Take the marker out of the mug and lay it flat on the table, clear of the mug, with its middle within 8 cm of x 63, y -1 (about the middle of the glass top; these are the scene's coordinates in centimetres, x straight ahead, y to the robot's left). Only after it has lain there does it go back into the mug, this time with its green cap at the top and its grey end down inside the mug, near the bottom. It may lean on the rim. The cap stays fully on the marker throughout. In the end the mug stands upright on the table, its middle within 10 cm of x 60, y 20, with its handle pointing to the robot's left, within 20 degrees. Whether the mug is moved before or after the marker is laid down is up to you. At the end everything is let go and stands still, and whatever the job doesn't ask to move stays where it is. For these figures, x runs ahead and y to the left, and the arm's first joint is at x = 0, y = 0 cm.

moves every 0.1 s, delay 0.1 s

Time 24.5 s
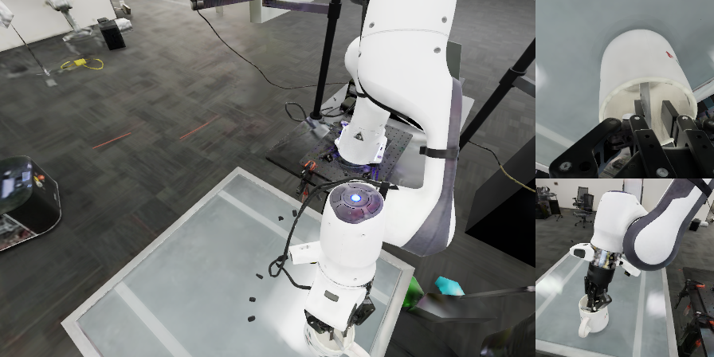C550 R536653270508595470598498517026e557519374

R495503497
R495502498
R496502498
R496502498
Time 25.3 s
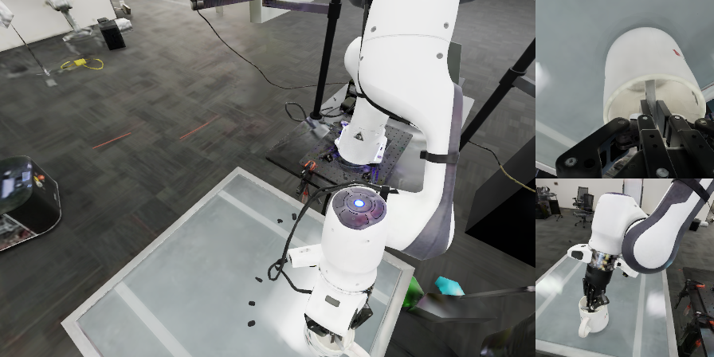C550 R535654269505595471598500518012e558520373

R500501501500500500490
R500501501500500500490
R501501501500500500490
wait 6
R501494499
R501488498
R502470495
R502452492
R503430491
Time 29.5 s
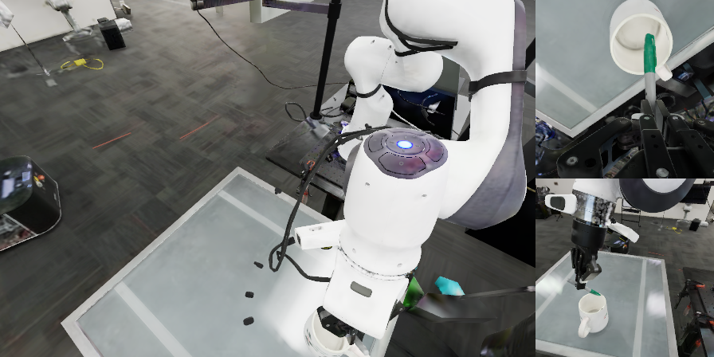C550 R536624265506596472598499518010e565510383

R461510519516493508490
R463508514514494507490
R461512512515493508490
R461516513517492509490
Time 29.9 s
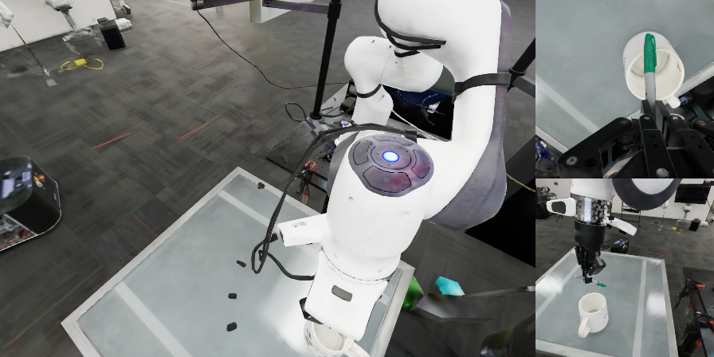C550 R528627272503599485597501524010e563511382

R466514510515493508490
R465519510515493508490
R464523510516492509490
R468521509515493509490
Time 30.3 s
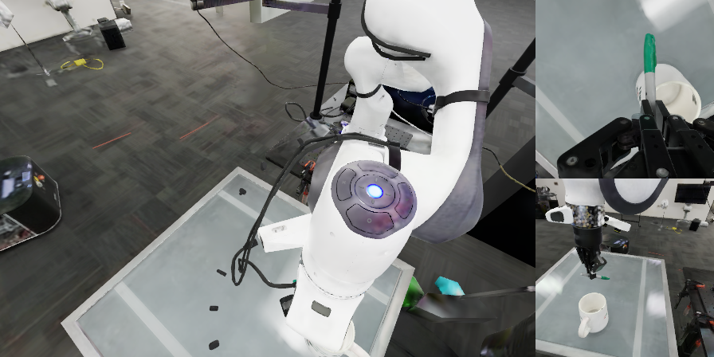C550 R520632277498600499595502531010e560515378

R467526508515493509490
R467529509516492510490
R468528508515493509490
R468531508516493510490
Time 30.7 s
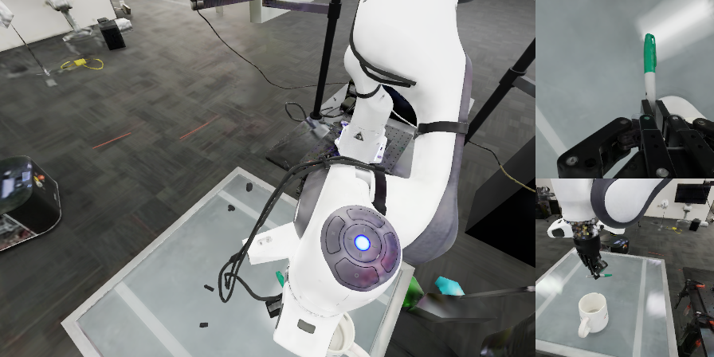C550 R512639282492599513592503539010e558520373

R467534507516493510490
R468533507516493510490
R467535507516492510490
R466536507516492511490
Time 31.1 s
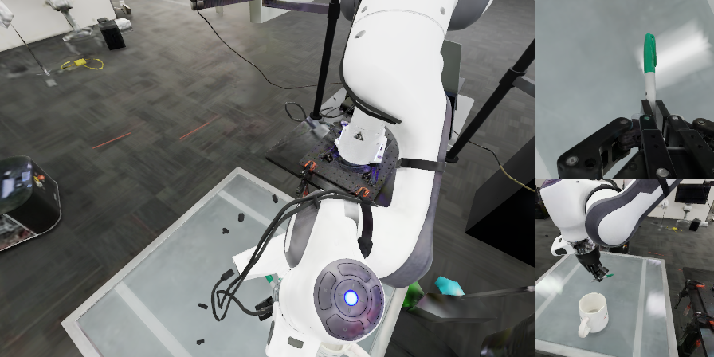C550 R506650287485595527589502545010e555527366

R467534507516492511490
R467535507516492511490
R467536507516492511490
R470529503513493510490
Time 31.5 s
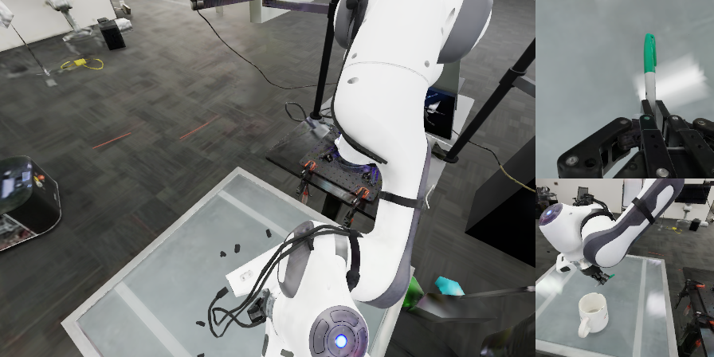C550 R499661292477589539586499552010e554537359

R475525500510494509490
R478521498508495508490
R483514496505497507490
R486509495503498506490
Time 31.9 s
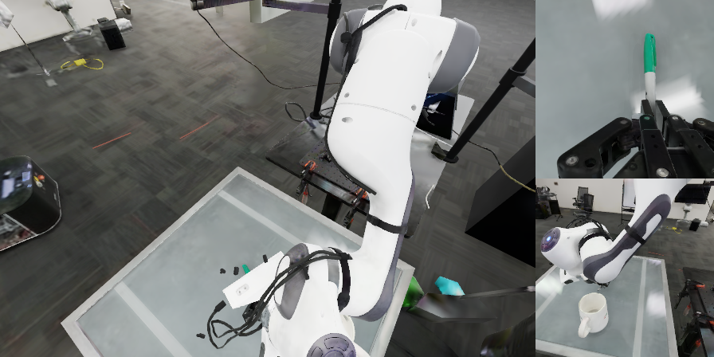C550 R495670294472584546583498555010e553545355

R488502494502498506490
R489499494502498506490
R490499495502498505490
R490499495502498505490
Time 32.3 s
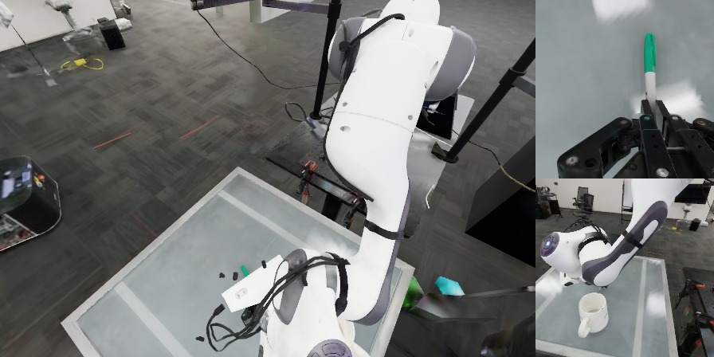C550 R494672294471584547583498555010e553548353

R490499495502498505490
R491499495501498505490
R492499496501499505522
R495499497501499504522
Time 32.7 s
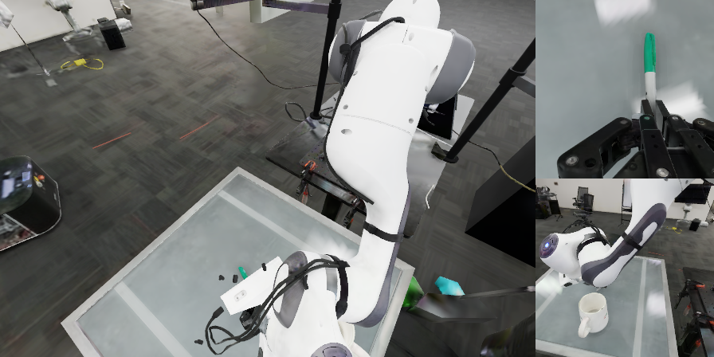C550 R493672293469583547582499557010e553549353

R497499499500500503521
R499499500500501502512
hold
hold
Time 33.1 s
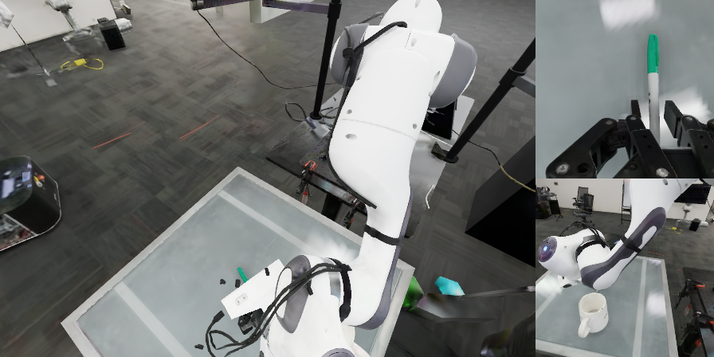C550 R492672293466581547582500558032e554550352

hold
hold
hold
hold
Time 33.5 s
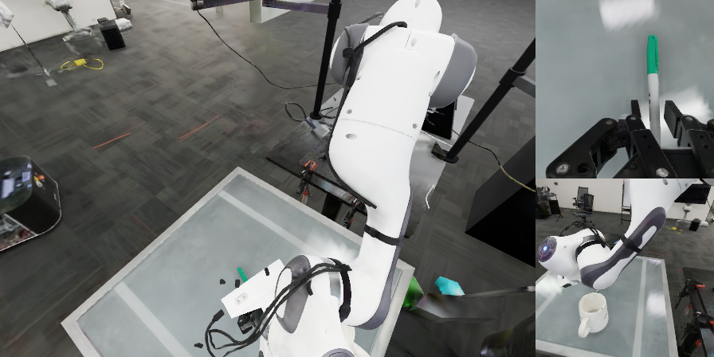C550 R491672293466581547582501557032e554549352

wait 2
R501497501
R501494501
R501490501496500497500
R500487502493500494500
R500487503486500489500
R502489505480500484500
R504491508476499481500
R505490510474499480500
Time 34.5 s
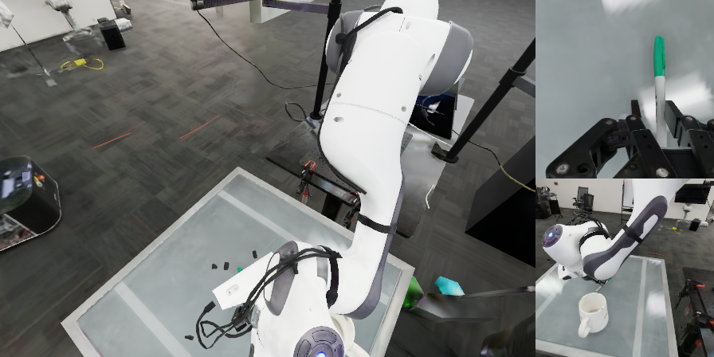C550 R489670292472588538583502556032e550545356

R508489511473498479500
R510488510473498480500
R511488509473498480500
R510487508473498481500
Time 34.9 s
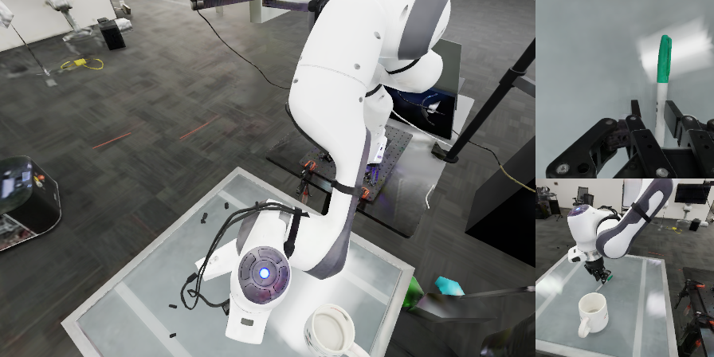C550 R488669293489598516583500555032e542536368

R509487507473498482500
R506487506473498483500
R504486505473499484500
R503486505473499485500
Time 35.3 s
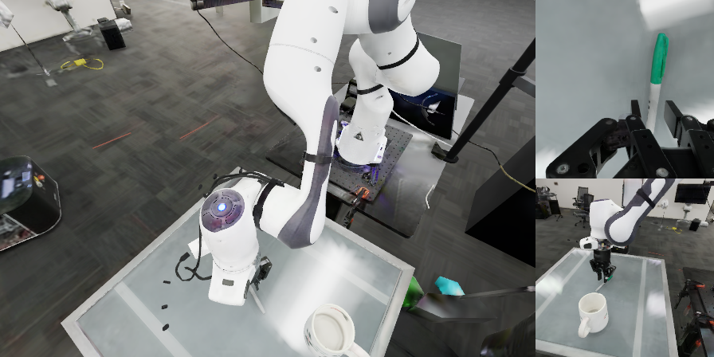C550 R489667295509599492583497556032e533532380

R501486504473499485500
R500488503473499485500
R498491501472500485500
R496493499472501485500
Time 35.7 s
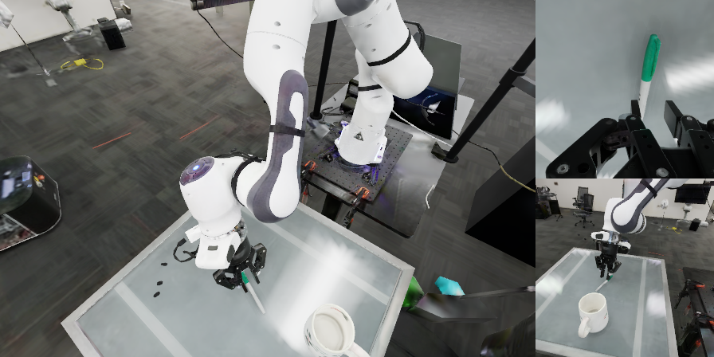C550 R490664298526592470582496557032e524533395

R495494497475501488500
R495495496478501490500
R497495494485501494500
R498494492490500497500
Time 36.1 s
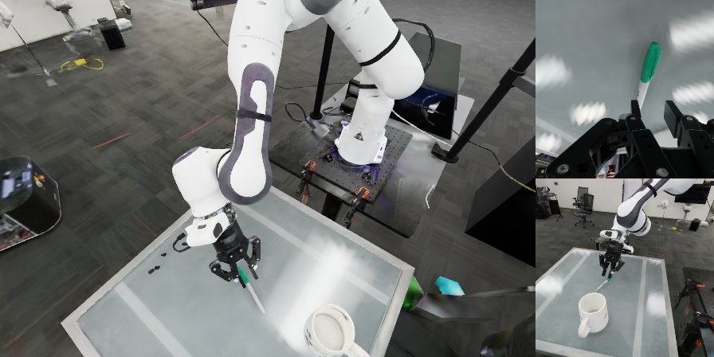C550 R489664300537580452582497557032e516539408

R498493492493500499500
R497492492495500500500
R495491494496501501500
R494493496496501501500
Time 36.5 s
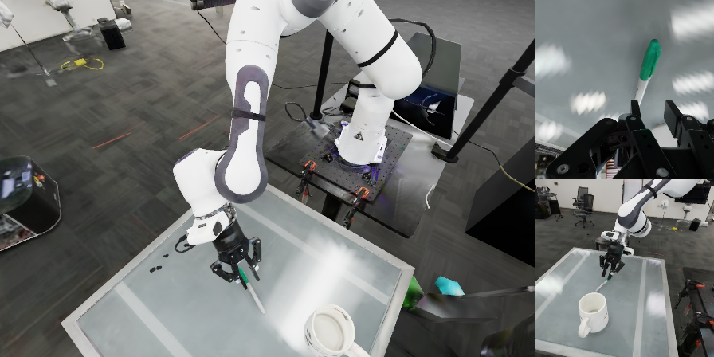C550 R490664298539577449582497557032e514542410

R494495498497501501500
R495497500
R497498500
hold
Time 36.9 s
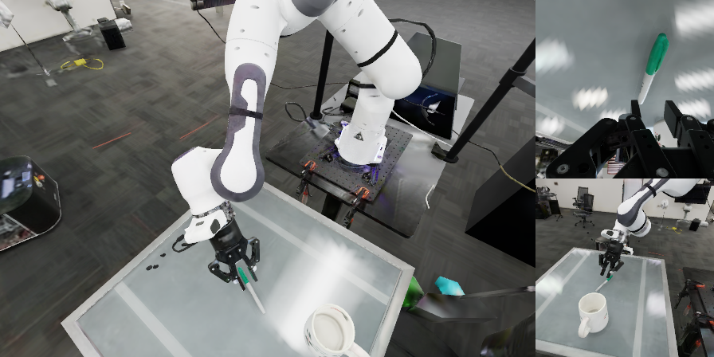C550 R488662298538575446582499557032e514541411

hold
hold
hold
hold
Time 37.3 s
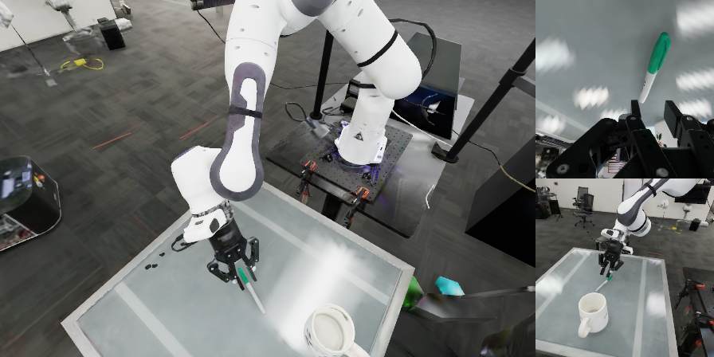C550 R488662297538575446582499557032e514541411

R501502501
R501502501
R502502501
R501502501
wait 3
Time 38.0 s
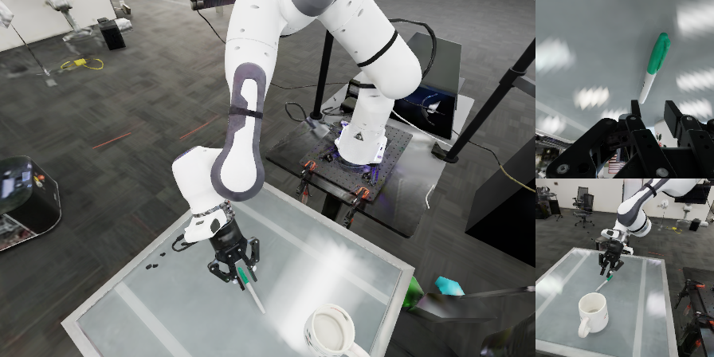C550 R488662297538575446582499557032e514542411

hold
R501506500
R501512500500502500500
R502521499
R503528499500504500500
R503528498
R502524498
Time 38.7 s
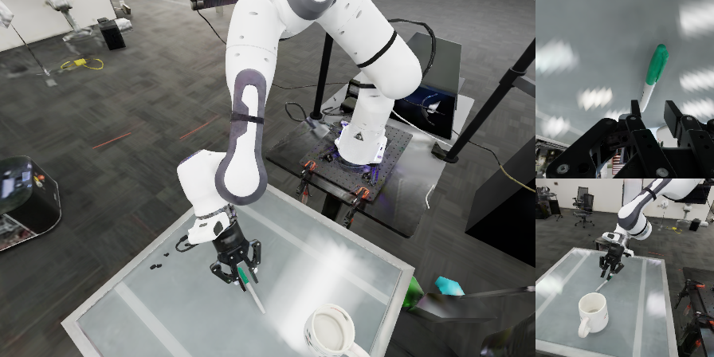C550 R489666298536575445584499554032e513544411

R500517498
R498511498
R497506498
R496503498
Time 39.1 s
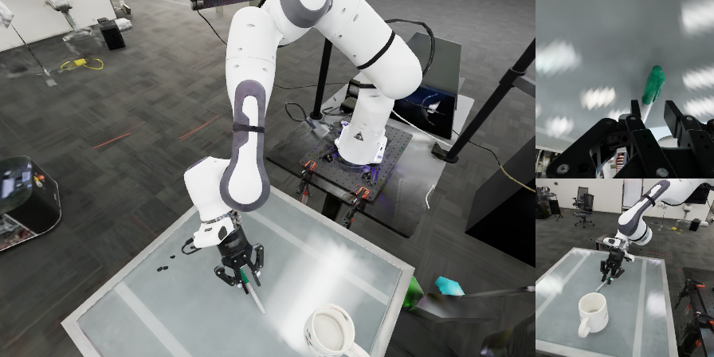C550 R490671298536575444585499553032e511547410

R496502498
R496502498
R496502498500499501469
R496502498500499500469
R497502498500499500472
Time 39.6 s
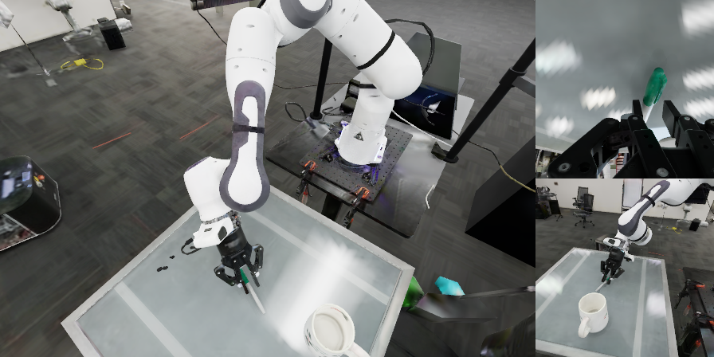C550 R490672298535575444585499553024e511547410

R499501498500499500481
R501501499500499499490
R501501501500500499490
R502501501500500499490
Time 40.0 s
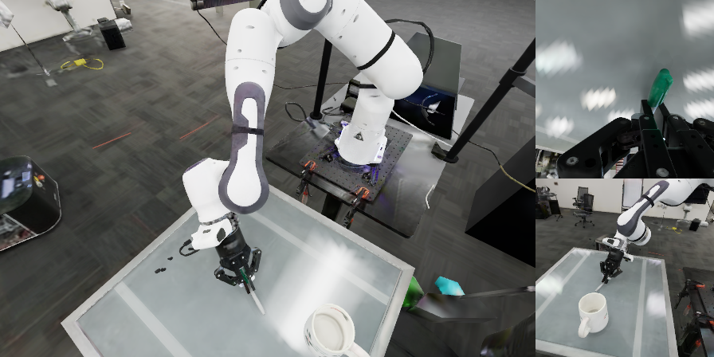C550 R489672297535575444585500553011e511547409

R502501502
R502501502
R502501502
R502501502
R502501502
R502501502
R502496502
R502492502
R501481501
R501470501
R500465500
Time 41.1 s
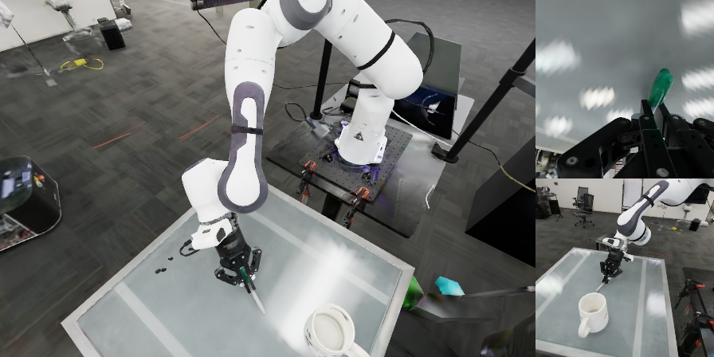C550 R489671297536575444584499554011e511547410

R500463501
R501470502
R503478503
R504484504
